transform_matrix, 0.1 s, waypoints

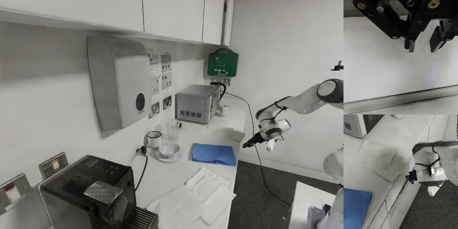R 516 -420 -93, 68 4 -74, 7 -100 1, 29. Camera 226 789 591, 60 -71 -36, -76 -64 -1
matrix: 0.734 0.074 0.675 0.516 0.063 -0.997 0.042 -0.420 0.676 0.012 -0.737 -0.093; gripper: 0.029

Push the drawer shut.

matrix: 0.721 0.085 0.688 0.467 0.059 -0.996 0.061 -0.424 0.690 -0.003 -0.723 -0.069; gripper: 0.071
